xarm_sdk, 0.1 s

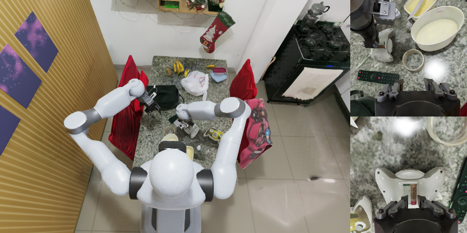R 499 -127 57, 19 -20 -96, 72 69 0, 20. L 483 106 210, -8 -36 -93, -68 70 -21, 44. Camera -154 -4 1306, 50 -1 -86, 2 -100 2
right.set_servo_cartesian([498.5, -127.0, 56.9, -179.8, 16.2, 134.1])
right.set_gripper_position(191)
left.set_servo_cartesian([483.1, 105.7, 209.8, -167.1, -17.7, -139.5])
left.set_gripper_position(419)

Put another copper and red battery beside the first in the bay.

right.set_servo_cartesian([492.5, -137.0, 91.0, -180.4, 15.2, 133.3])
right.set_gripper_position(178)
left.set_servo_cartesian([483.2, 105.5, 209.8, -167.2, -17.6, -139.5])
left.set_gripper_position(426)
